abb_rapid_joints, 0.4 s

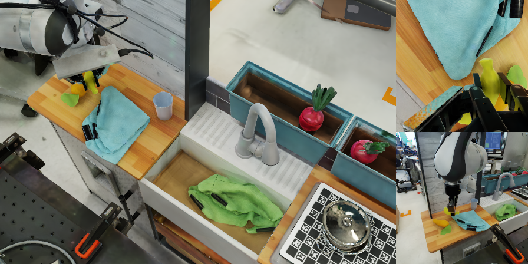R joints 13 51 6 -105 -9 156 -35, 583 199 76, 0 0 -100, -86 51 0, 23. Camera 235 -401 876, 42 32 -85, 60 -80 0
MoveAbsJ [12.6,50.6,5.8,-105.1,-9.2,155.8,-34.9], vmax, fine, tool0;
g_MoveTo 23.4;

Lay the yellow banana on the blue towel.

MoveAbsJ [7.9,48.6,7.4,-109.2,-13.4,157.8,-48.5], vmax, fine, tool0;
g_MoveTo 0.5;
